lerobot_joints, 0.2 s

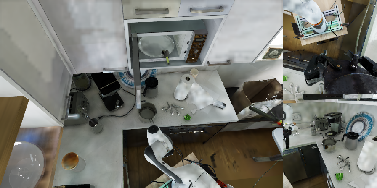R joints 2 -38 9 -146 10 92 20, 262 87 175, -29 5 -95, 25 97 -3, 88. Camera 115 309 1439, 45 -28 -85, -53 -85 0
{"j1.pos": 2.0, "j2.pos": -38.3, "j3.pos": 8.7, "j4.pos": -146.4, "j5.pos": 10.2, "j6.pos": 92.4, "j7.pos": 20.4, "grip.pos": 99}

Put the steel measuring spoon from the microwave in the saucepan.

{"j1.pos": 0.6, "j2.pos": -36.0, "j3.pos": 6.5, "j4.pos": -141.7, "j5.pos": 6.9, "j6.pos": 92.5, "j7.pos": 18.2, "grip.pos": 99}
